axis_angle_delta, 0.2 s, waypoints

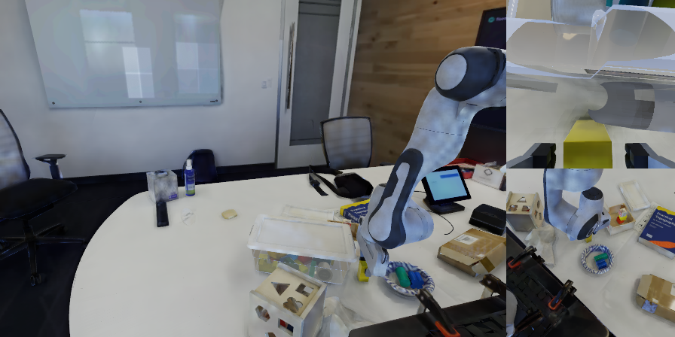R 468 25 52, 2 11 -99, 92 -39 -2, 52. Camera -147 603 660, 89 -28 -35, -29 -96 2

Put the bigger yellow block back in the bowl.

position: 0.2 0.0 0.0; rotation: 0.37 -0.72 0.58 1.8; gripper: 4.7
